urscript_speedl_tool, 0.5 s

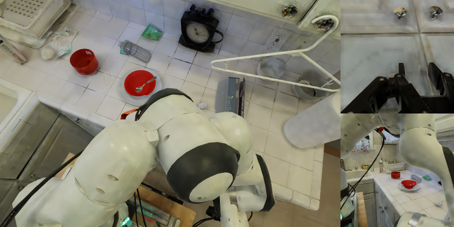R 259 924 44, 19 84 51, -93 -1 37, 40. Camera 811, 0 93 38, 100 0 0

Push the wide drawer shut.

speedl(in_tool([0.071, 0.010, -0.110, 0.03, 0.29, 0.00]), a=5)
rq_move(14)
